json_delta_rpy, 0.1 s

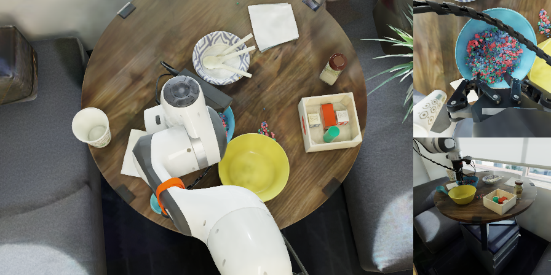R 612 100 50, -1 0 -100, -66 -75 1, 71. Camera 299 90 1255, 25 -3 -97, -11 -99 0

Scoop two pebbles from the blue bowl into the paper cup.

{"arm": {"position": {"x": -0.4, "y": -0.2, "z": 0.8}, "grip": 0.79}}
